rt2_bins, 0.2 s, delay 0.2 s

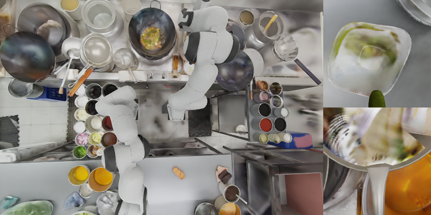R 612 -303 239, 5 0 -100, -2 -100 0, 11. L -720 170 184, 0 0 -100, 36 93 0, 8. Camera -89 -3 1053, 7 -8 -99, 0 -100 8

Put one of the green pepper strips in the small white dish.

0 128 128 128 128 128 128 255 122 127 111 128 128 128 225
